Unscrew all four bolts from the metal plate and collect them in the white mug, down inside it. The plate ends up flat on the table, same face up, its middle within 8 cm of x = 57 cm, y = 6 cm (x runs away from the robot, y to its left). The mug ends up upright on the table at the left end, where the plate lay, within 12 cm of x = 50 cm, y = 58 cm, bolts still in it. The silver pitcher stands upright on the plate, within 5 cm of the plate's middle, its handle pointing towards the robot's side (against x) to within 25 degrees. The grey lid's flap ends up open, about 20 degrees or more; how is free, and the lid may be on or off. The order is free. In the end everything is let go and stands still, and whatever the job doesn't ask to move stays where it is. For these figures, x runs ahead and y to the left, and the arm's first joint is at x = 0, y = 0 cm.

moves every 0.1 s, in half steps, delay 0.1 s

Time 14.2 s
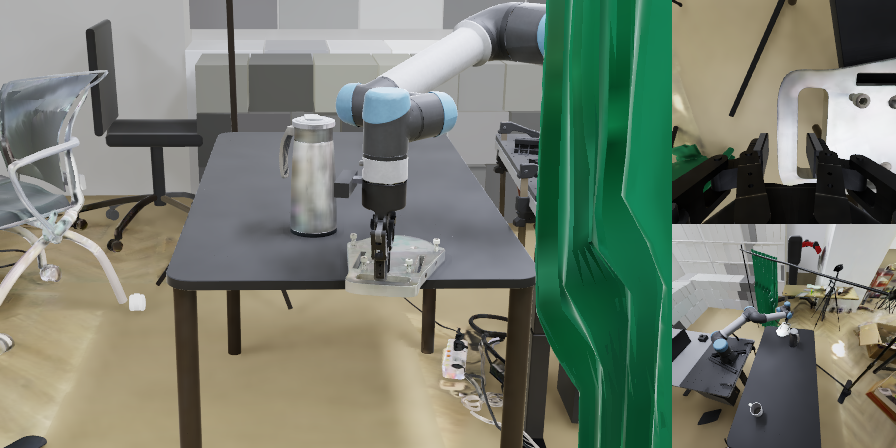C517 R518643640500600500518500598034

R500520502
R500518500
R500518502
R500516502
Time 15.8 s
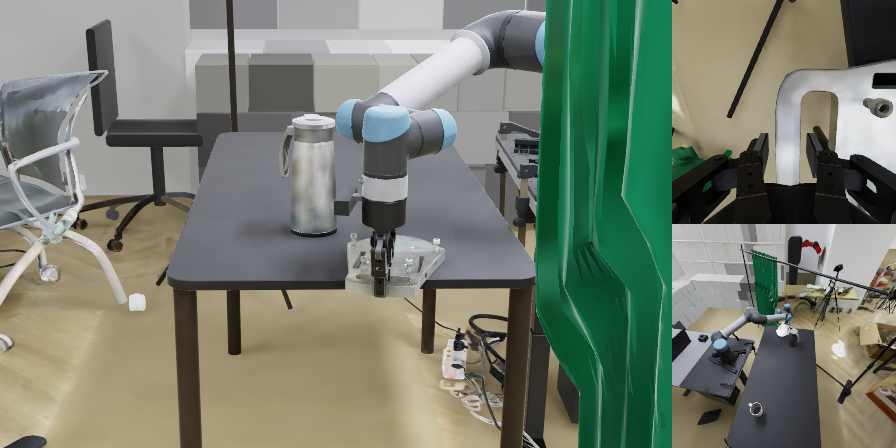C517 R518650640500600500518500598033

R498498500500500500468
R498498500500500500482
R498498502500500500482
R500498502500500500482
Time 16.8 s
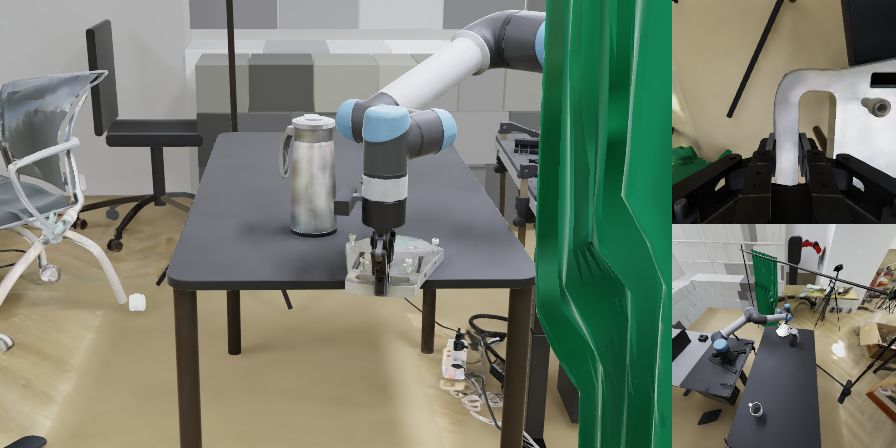C517 R518650640500600500518500598018

R498482500494500501490
R496484499
R496488499
R498490500
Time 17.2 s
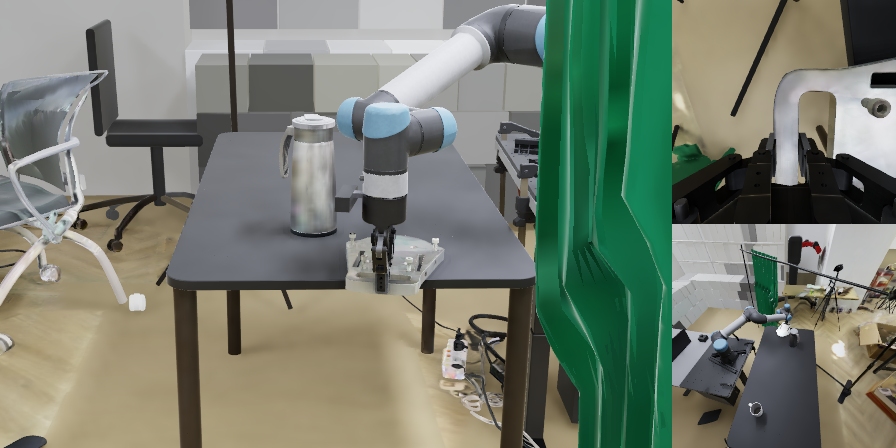C517 R518649640500600498518502598018

R496488497
R496488497
R496490497
R498496500
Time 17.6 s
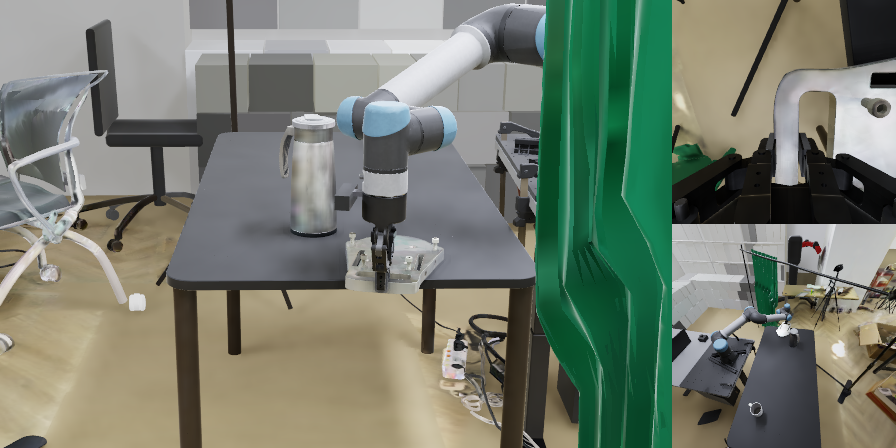C517 R518649640500600498518502598018

R498496500
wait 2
R502498510
R507498521498498500490
R509498532
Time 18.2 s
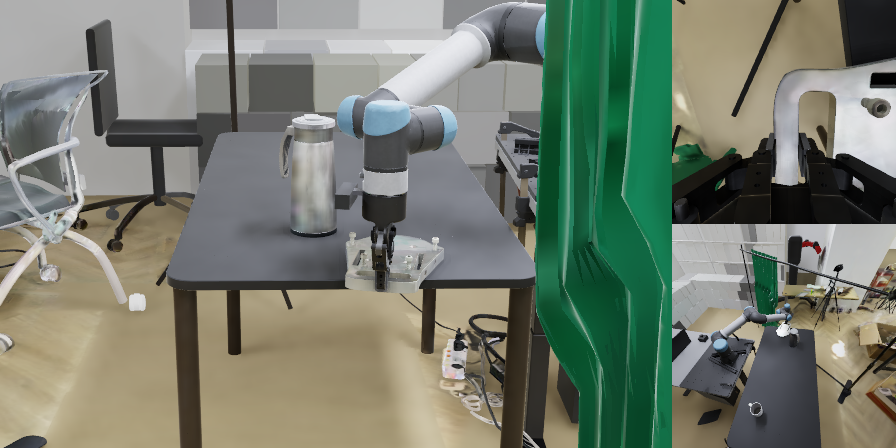C517 R518648640500600497518503598018

R511498532500496500490
R511500532
R511500532500496500490
R509500534500496500490
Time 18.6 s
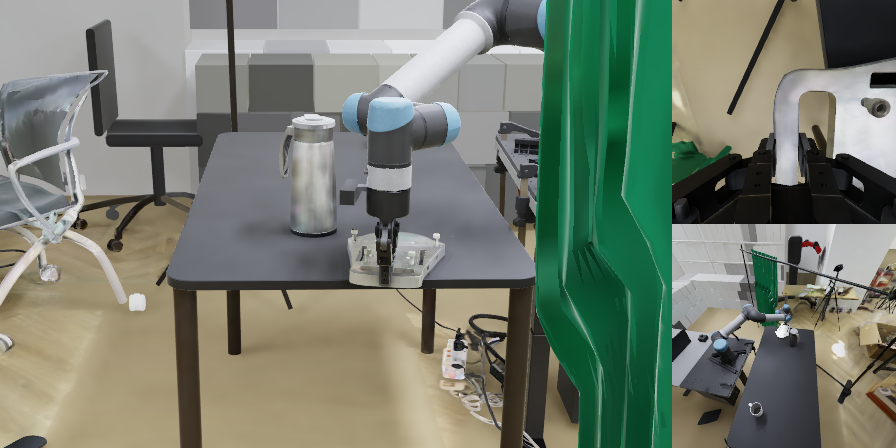C517 R520648646500600497516503599018

R508500528
R508500526
R508500528500496500490
R509500532
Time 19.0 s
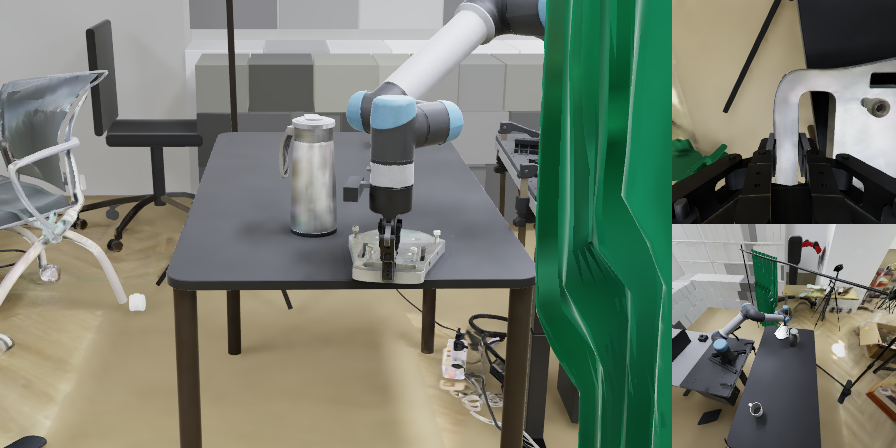C517 R522648651500600497514503599018

R511502534500494500490
R511502532
R511502534
R509500534500496500490
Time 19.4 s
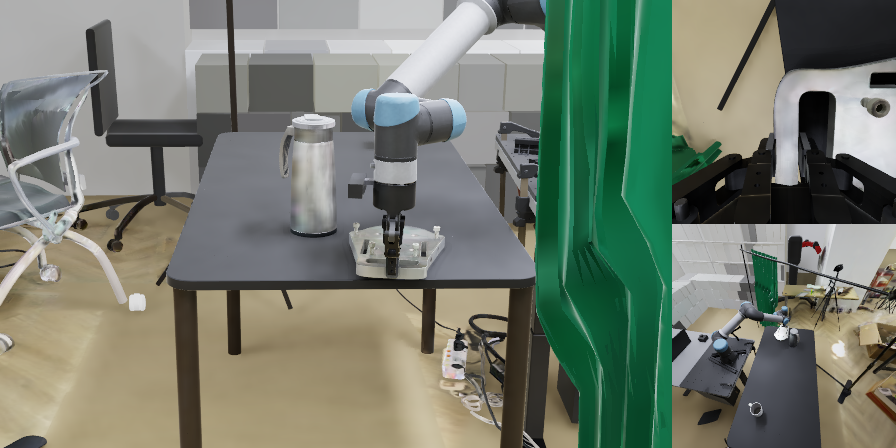C517 R524648657500600497512504599018

R508500528
R508500526
R508502528500496500490
R511502534
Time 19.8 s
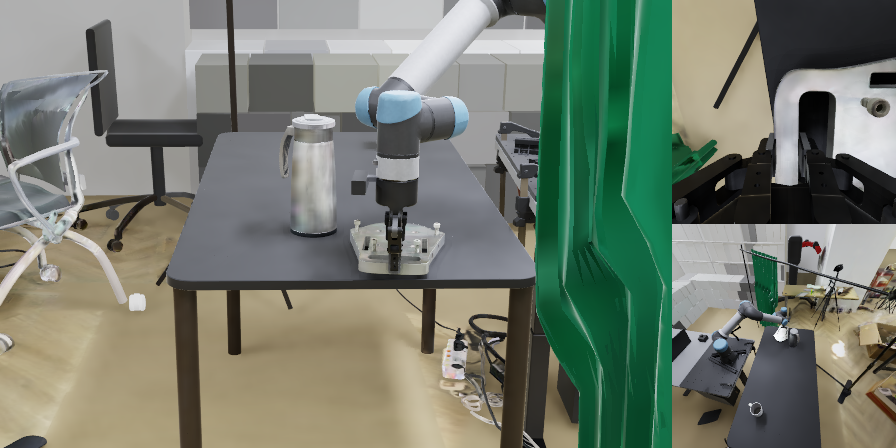C517 R525648662500600496510504599018

R511502534500494500490
R511500532
R511502532502496500490
R509502534502496500490
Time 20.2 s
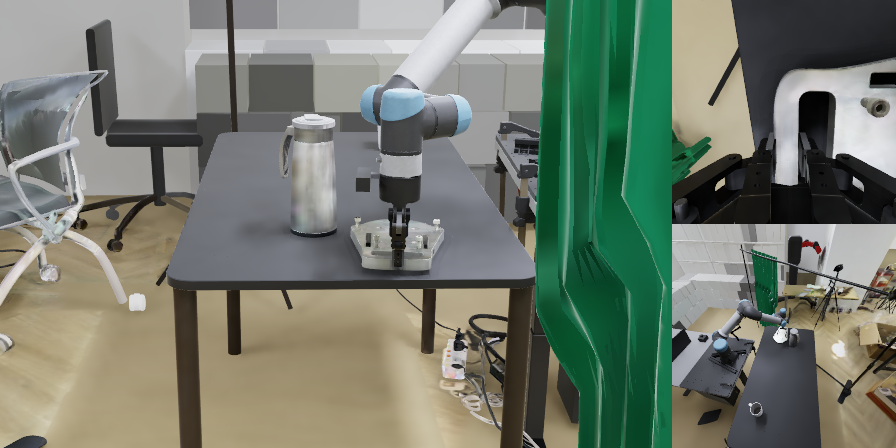C517 R527648667500600496507504600018

R508502528
R506500527500496498490
R508500528
R509502534500494500490
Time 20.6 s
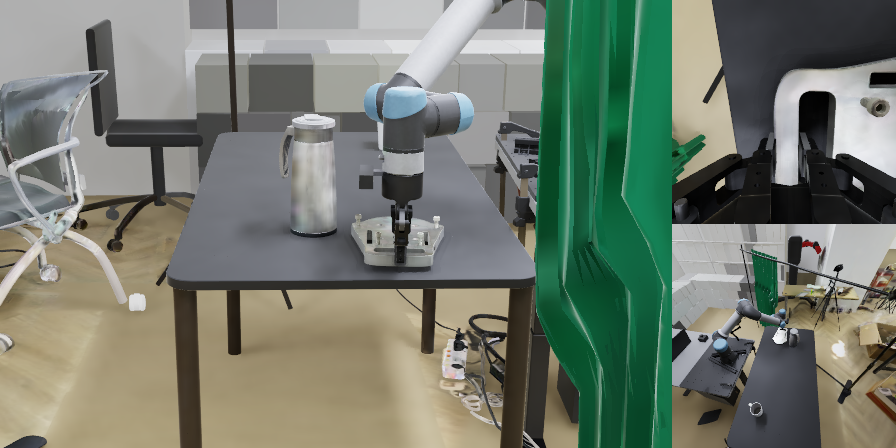C517 R528648672500600497505503600018

R511502534
R511502534500494500490
R509502534
R509504536500494498490
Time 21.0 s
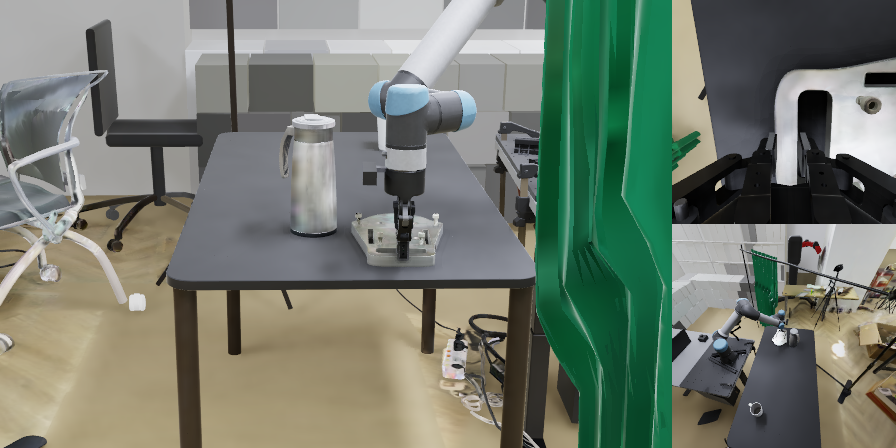C517 R530647678500600496502504600018

R509506530
R509508530502494498490
R509508532
R510510538502494500490
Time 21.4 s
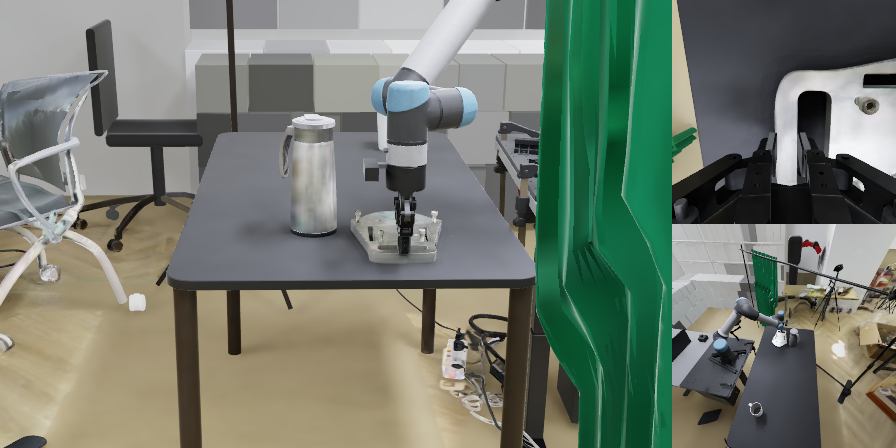C517 R531647682500600496499504600018

R510508540502494500490
R510508538502492498490
R510508538502494498490
R510508538500494498490
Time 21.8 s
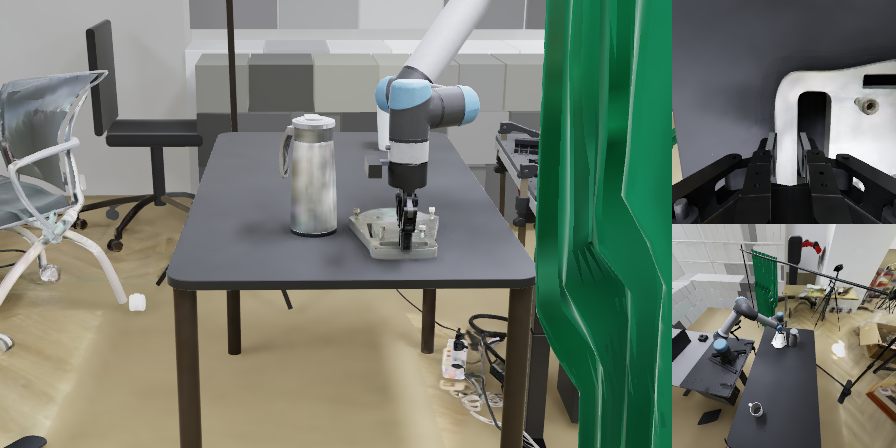C517 R532647688500600496495504600018

R509508532
R507508531502496498490
R507508531502496498490
R508508538502494498490
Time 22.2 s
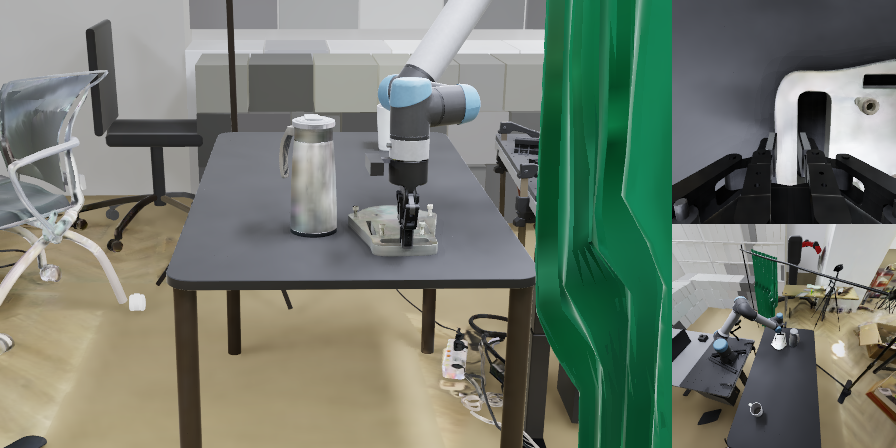C517 R533647693500600496493504600018

R508508540500494498490
R508508540502494498490
R508508540502494498490
R508508538502494498490
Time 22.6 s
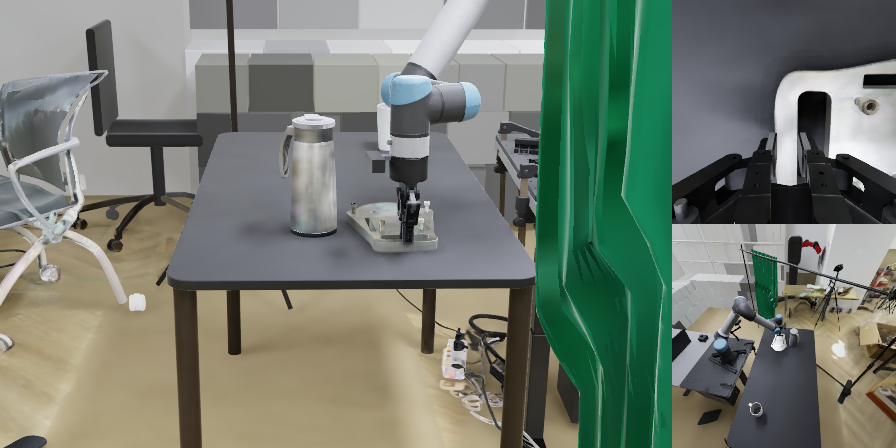C517 R533647699500600496489504599018

R507508531
R505508531500496498490
R505508533500494498490
R504508537502494498490
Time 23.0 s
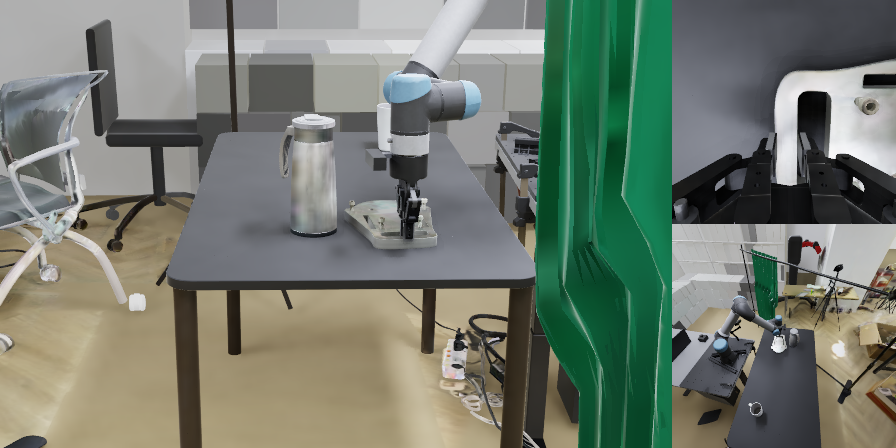C517 R534647704500600496486504599018

R506508537502494500490
R506508537
R506508539500494498490
R504508539502494498490
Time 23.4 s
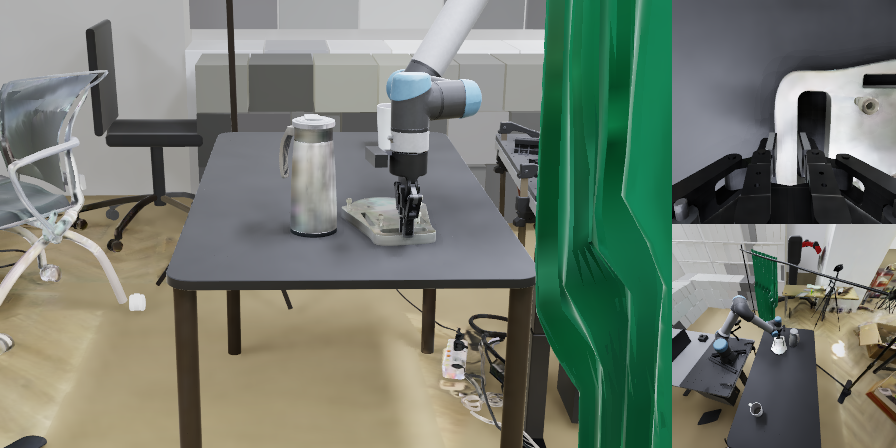C517 R534647709500600496483504598018

R505508531
R505508531
R503508533500496498490
R502508539
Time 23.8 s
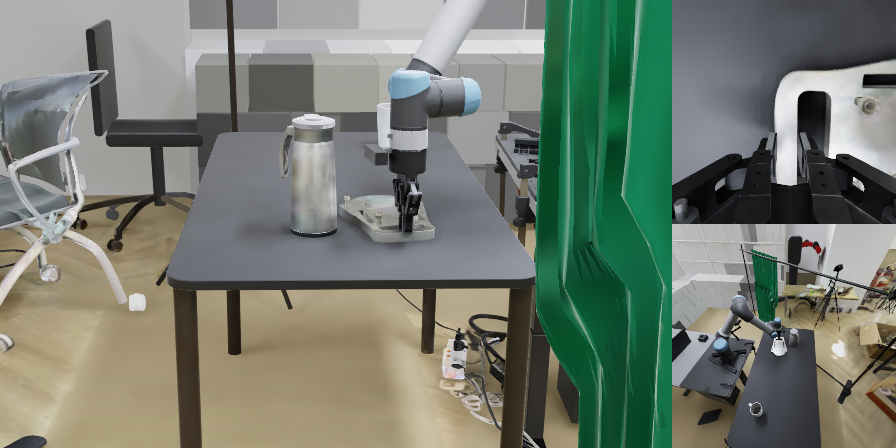C517 R534647715500600496480504598018

R502508539500494498490
R502508539
R502508539502496498490
R502508537502496498490
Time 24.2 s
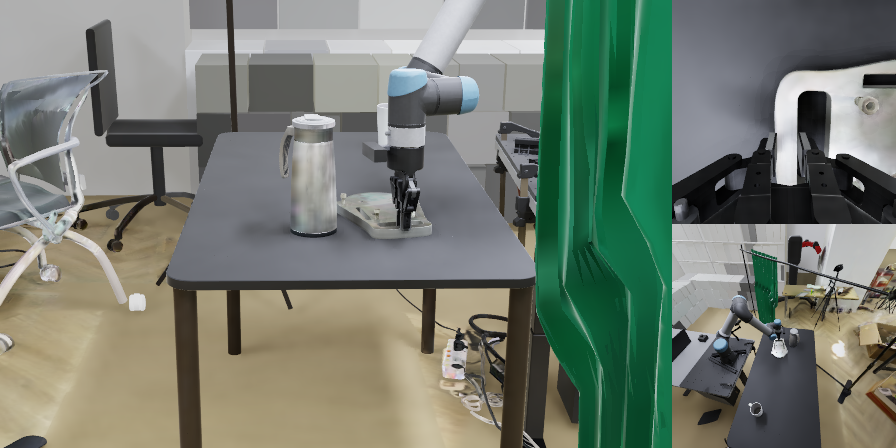C517 R533647721500600496478504597018

R505508531
R503508531
R501508533502498498490
R500508536502496498490
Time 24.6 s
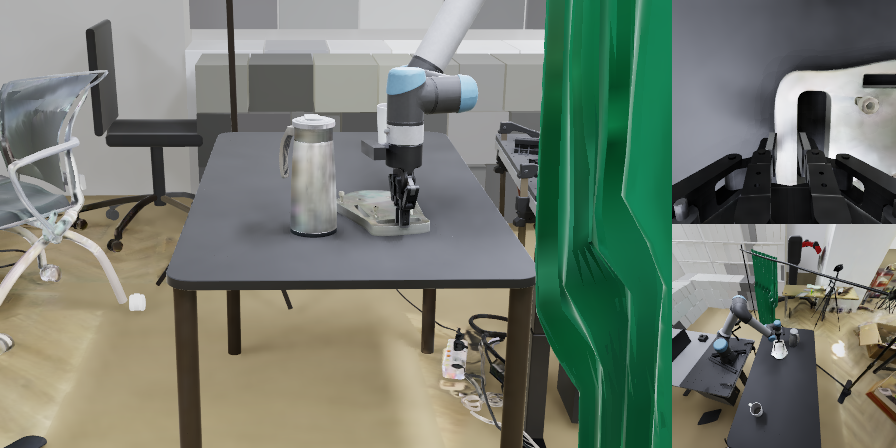C517 R533647726500600496476504597018

R500508538
R500508538500496498490
R500508538
R500508538500496498490
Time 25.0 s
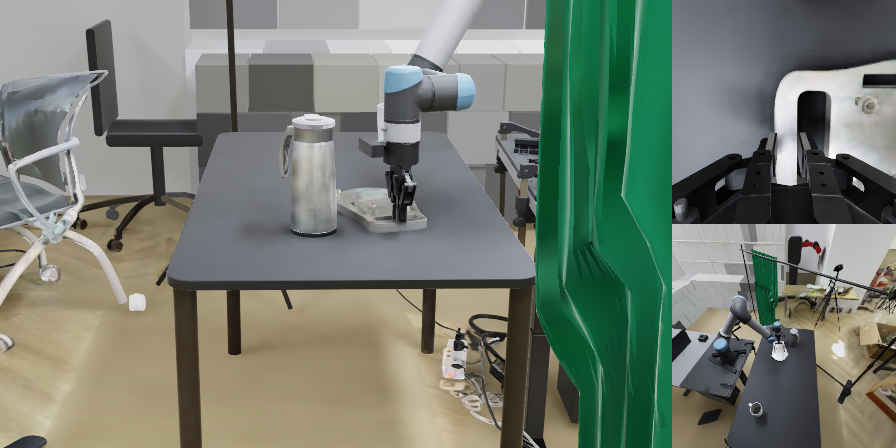C517 R532647732500600496474504597018

R501508531
R501508531
R501508531
R498508536502498498490
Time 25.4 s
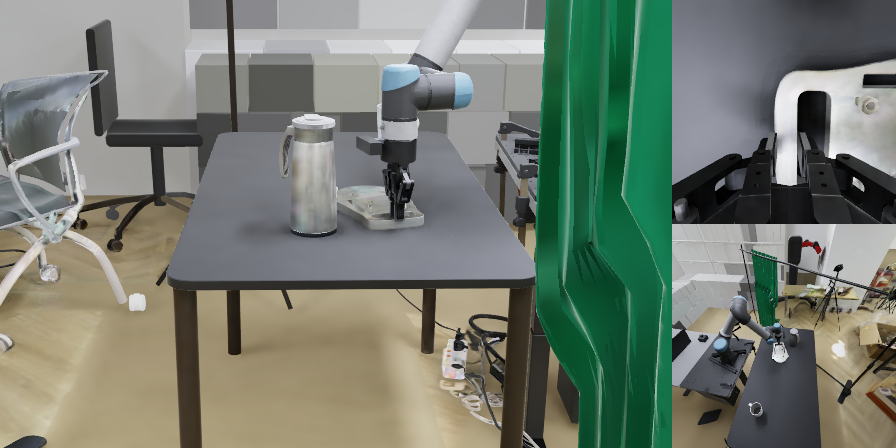C517 R531647737500600496472504596018

R498508536
R498508538502496498490
R498508538
R498506538
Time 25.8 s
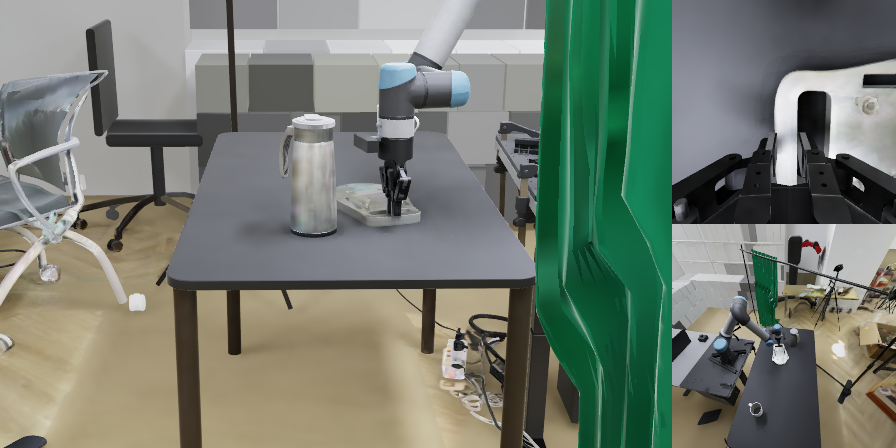C517 R530647743500600496471504596018

R502506529500498498490
R499508530
R497508530
R494506536
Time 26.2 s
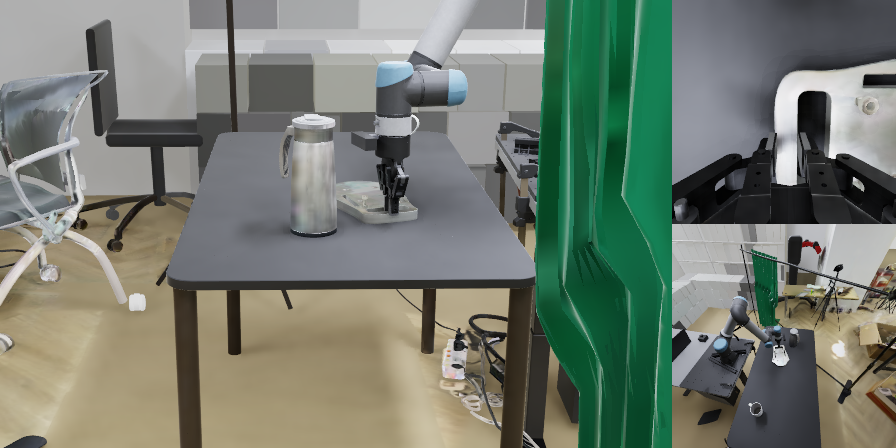C517 R528647748500600496470504595018

R498506536502498498490
R496506536
R496506536
R496506536500498498490
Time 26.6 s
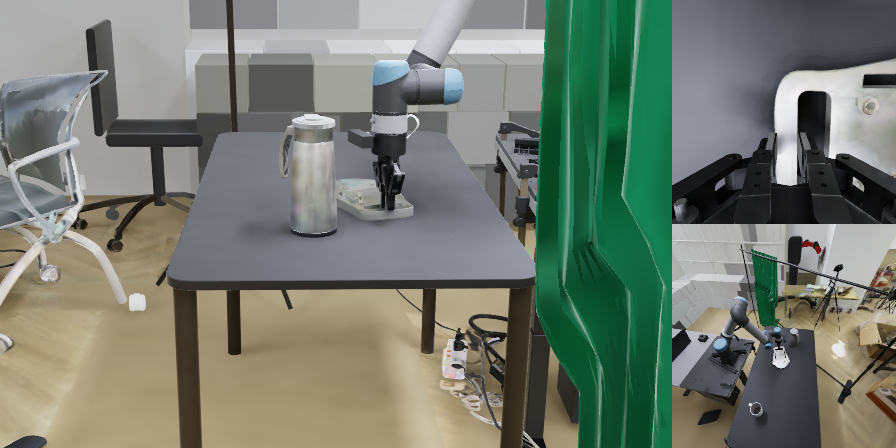C517 R527647754500600496469503595018

R500506528
R498506528
R496506528
R495506534
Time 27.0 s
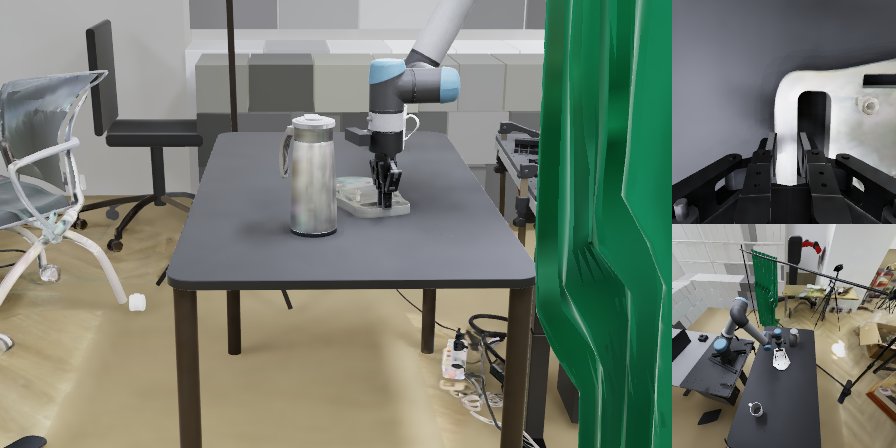C517 R525647759500600496468504595018

R495506534
R494506536
R494506536500498498490
R496506536
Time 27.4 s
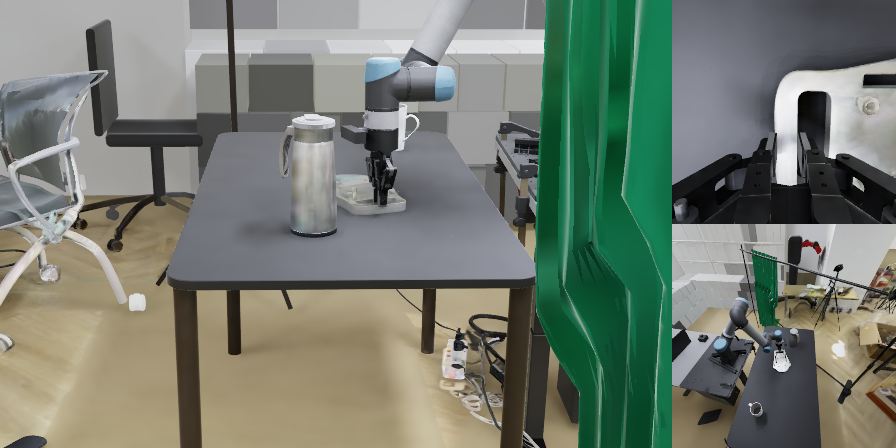C517 R523647765500600496468504595018

R498506526
R498506526
R496506528
R494506536
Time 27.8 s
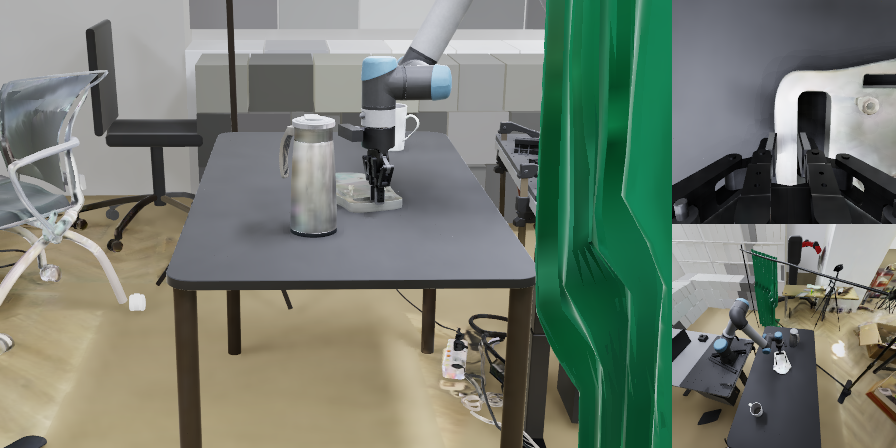C517 R522647769501600496468504594018

R495506534
R495506534
R495506534
R495506534
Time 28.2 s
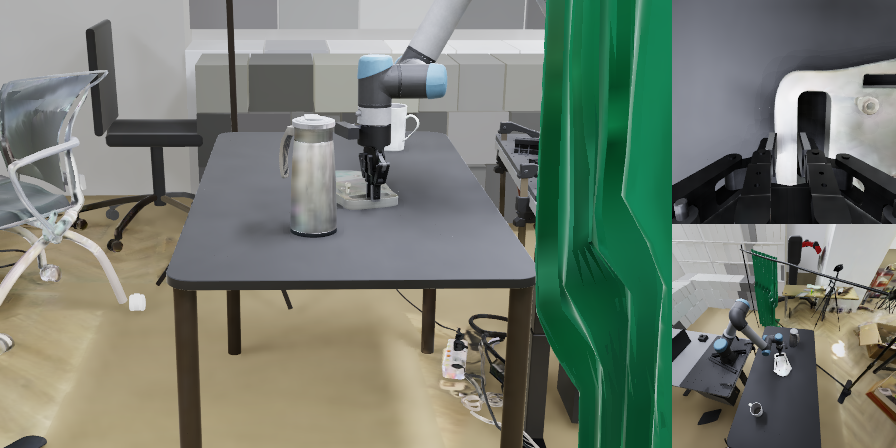C517 R520647775500600496468504594018

R496506526500498498490
R500506514
R503506507
R504506503500500498514
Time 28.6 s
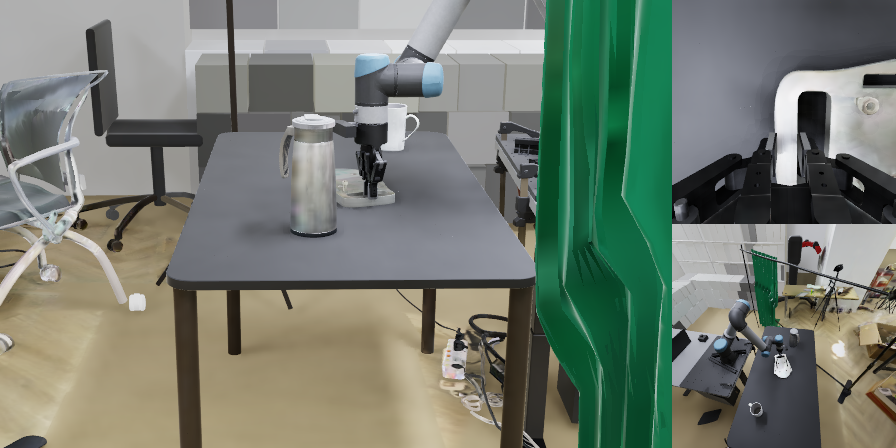C517 R519647779501600496467504594018

R504506503500500498513
R504506501500500498513
R504506501500500498506
R504506501
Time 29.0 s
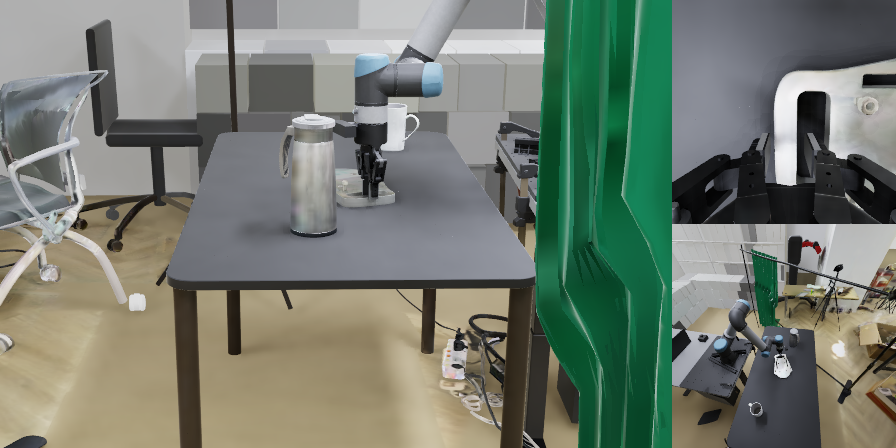C517 R519647779501600496467504594031

R504506501
R504504501
R502504500
R502504500
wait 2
R498468502502500500500
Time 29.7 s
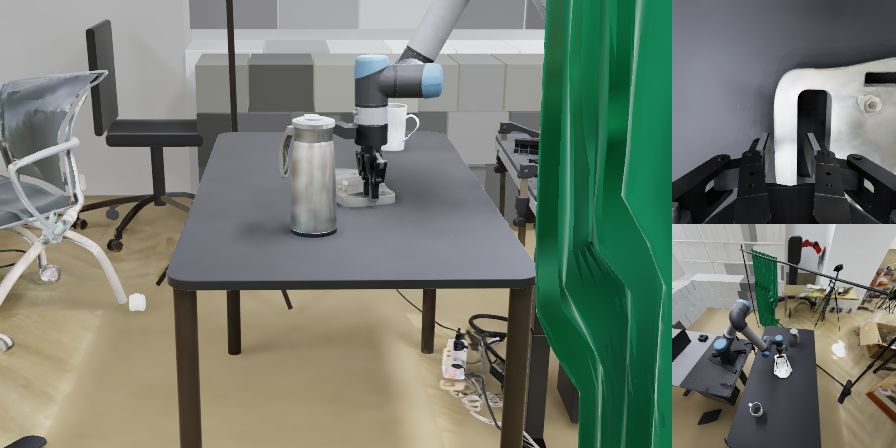C517 R519648779501600496467504594031

R495434505
R484436512504500503500
R477464515
R471486518
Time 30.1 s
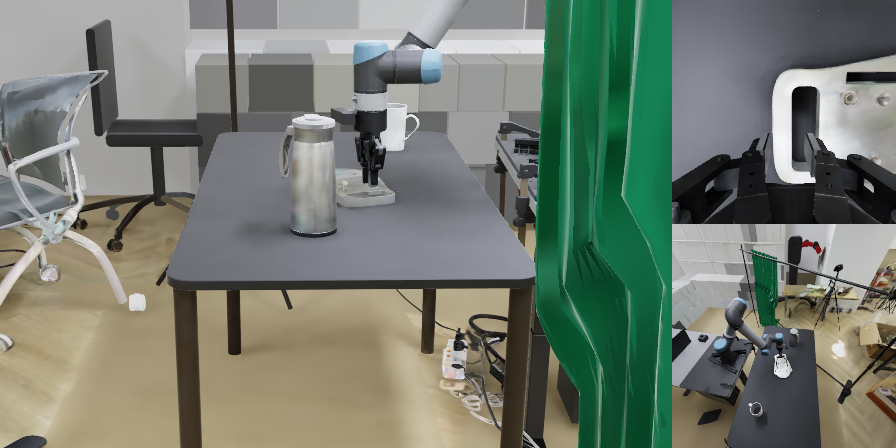C517 R518640781501600498467503594031

R473486518
R475488516
R477490515
R480492513502500500500
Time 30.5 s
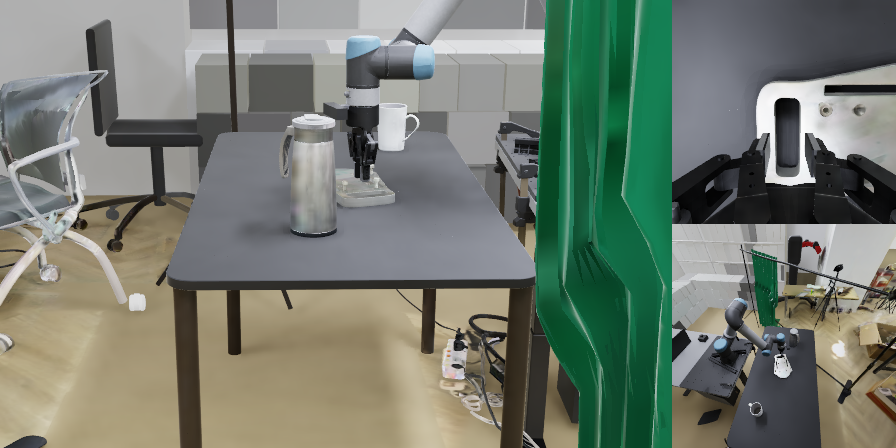C517 R514638783501600498467502594031

R482494513
R484494512
R486494510
R487494508
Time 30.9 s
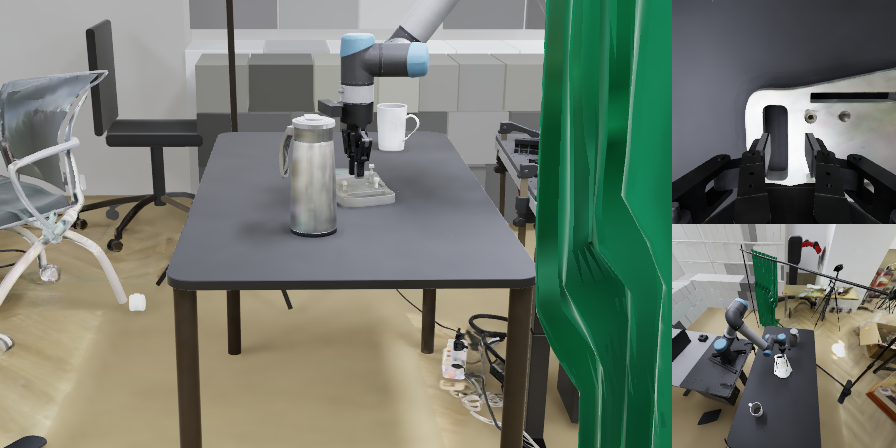C517 R511636786501600499467501594031

R489496508
R489496508
R489498506
R489498506
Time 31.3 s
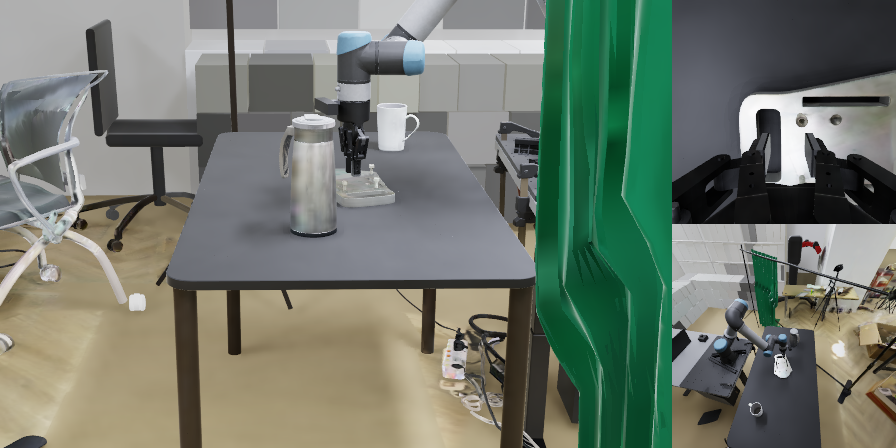C517 R509635788501600499467501594031

R491498505
R493496505
R493496505
R493498505
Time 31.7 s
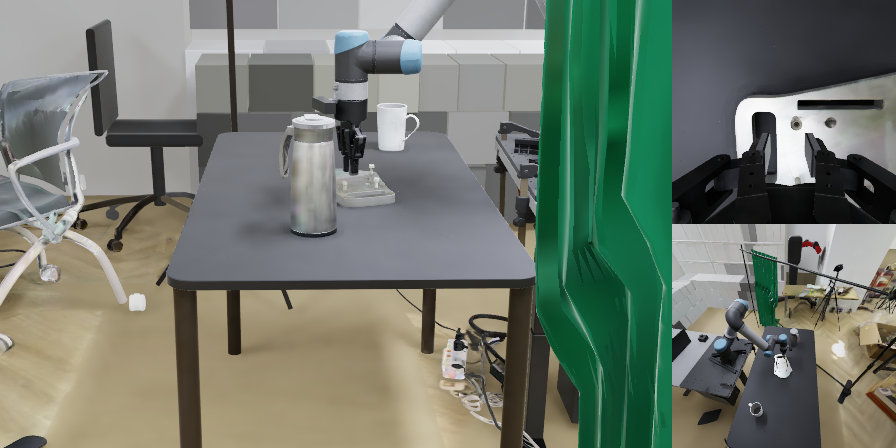C517 R508635788501600499467501594031

R493498503502500500500
R493498503
R493496503
R494498501
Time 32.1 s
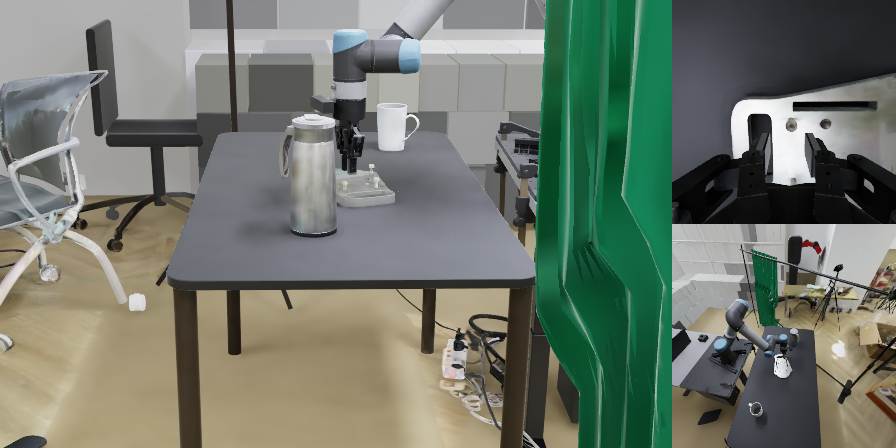C517 R506635789501600500467500594031

R494498501
R493498503
R493498503
R493498503
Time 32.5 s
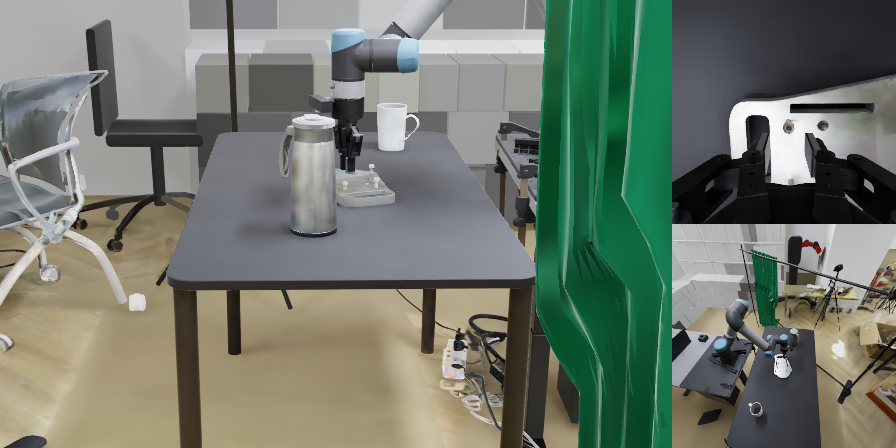C517 R506634790501600500467500594031

R493498503
R495498503
R496498501
hold
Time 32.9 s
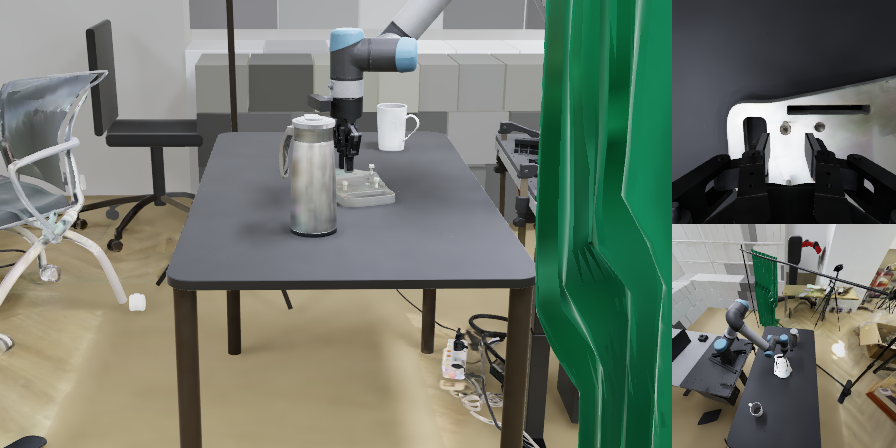C517 R505634790501600500467500594031

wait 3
R498518498
R497550495
R497562495
R501542496
R503514496
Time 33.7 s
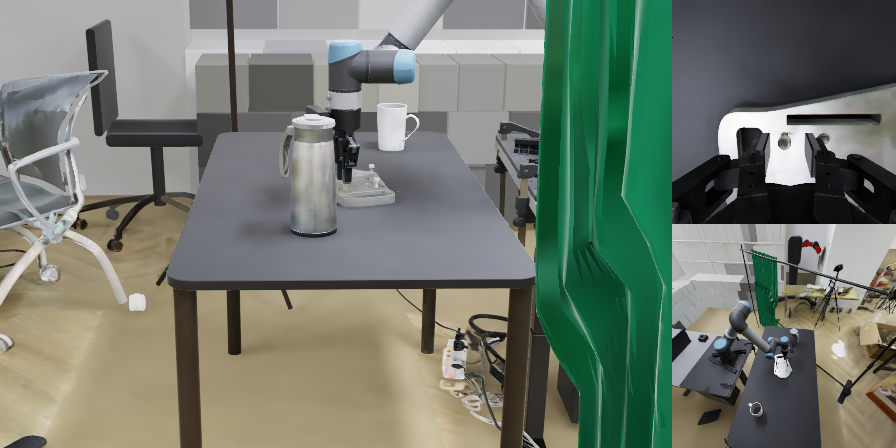C517 R504641790500600500467500594031

R503502496
hold
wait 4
R500500498500500500469
R500500500500500500469
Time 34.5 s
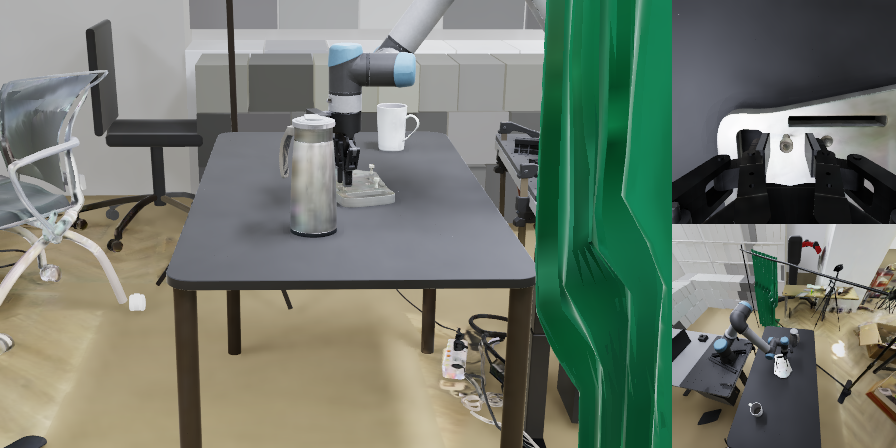C517 R504642790500600500467500594030

R500500500500500500471
R500500500500500500486
R500500500500500500488
R500500500500500500488
